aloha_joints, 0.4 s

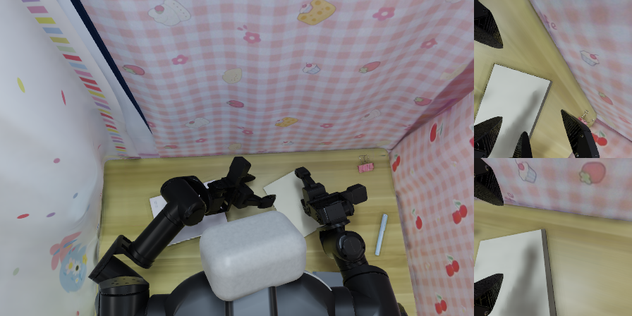R joints 22 -22 8 -130 -108 -4 -64, 370 -185 79, 52 21 -83, -80 -20 -56, 92. L joints -16 24 -39 -113 48 61 5, 374 -81 72, 30 -68 -67, -73 -62 30, 92. Camera 51 11 1298, 33 0 -94, -4 -100 -1
[-0.284, 0.412, -0.682, -1.971, 0.844, 1.065, 0.079, 1.00, 0.383, -0.376, 0.135, -2.270, -1.888, -0.067, -1.110, 1.00]

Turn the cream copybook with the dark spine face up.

[-0.472, 0.283, -0.809, -1.738, 0.776, 1.073, -0.038, 1.00, 0.489, -0.412, 0.027, -2.288, -1.975, -0.080, -1.084, 1.00]
